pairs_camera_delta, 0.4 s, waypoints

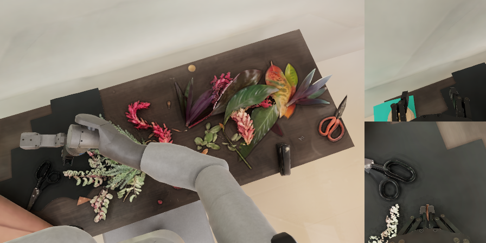R -375 102 987, -52 24 82, -3 -96 26, 5. L -560 4 797, -5 -65 76, 100 -3 4, 72. Camera 1018, 0 -27 -96

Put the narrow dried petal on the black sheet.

R: position x=-9 y=+7 z=+21 rotation rx=-0.4 ry=+0.3 rz=+0.2 grip=+18
